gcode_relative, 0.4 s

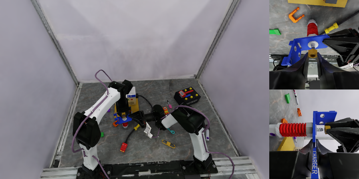R 295 85 126, -20 98 0, -3 -1 100, 6. L 287 127 170, 7 -1 -100, 11 -99 1, 22. Camera -123 67 893, 65 -2 -76, -5 -100 -2

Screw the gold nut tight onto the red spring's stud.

T1 G91 G1 X0.0 Y0.0 Z0.0 A0.0 B0.0 C0.0 S0.0
T2 G91 G1 X0.2 Y-0.2 Z-0.6 A0.0 B0.0 C0.0 S0.0
